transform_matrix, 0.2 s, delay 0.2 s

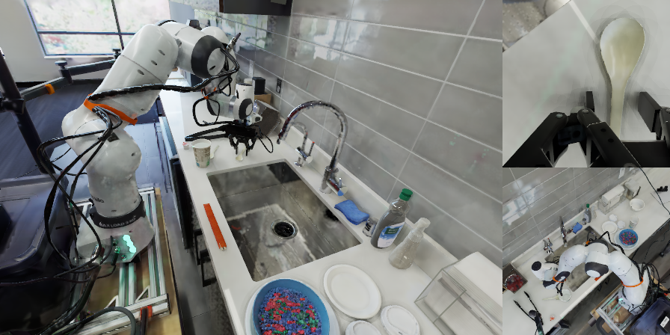R 510 406 11, 0 0 -100, -83 56 0, 49. Camera 129 -602 657, 33 76 -56, 93 -36 5
matrix: -0.565 -0.825 -0.002 0.510 -0.825 0.565 0.002 0.406 0.000 0.002 -1.000 0.011; gripper: 0.049

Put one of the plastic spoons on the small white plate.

matrix: -0.565 -0.825 -0.006 0.507 -0.825 0.565 -0.002 0.405 0.005 0.004 -1.000 0.012; gripper: 0.044
